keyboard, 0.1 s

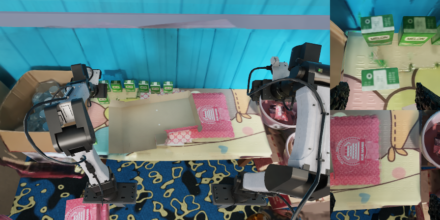R 363 536 421, 2 88 47, 100 0 -3, 94. L -314 740 597, 1 79 61, 100 0 -2, 68. Camera 854, 1 83 55, 100 -1 0

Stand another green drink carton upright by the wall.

L> f4 x1
